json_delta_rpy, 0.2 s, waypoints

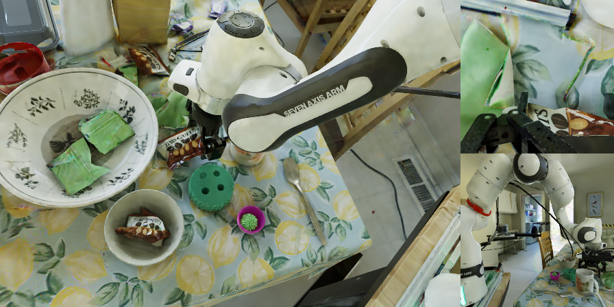R 622 135 28, 3 13 -99, -94 35 2, 75. Camera 379 432 720, 22 -43 -88, -69 -70 17

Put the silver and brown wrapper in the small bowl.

{"arm": {"position": {"x": -21.1, "y": -21.3, "z": 30.0}, "rotation": {"roll": -5.5, "pitch": 1.7, "yaw": -1.1}, "grip": 0.76}}
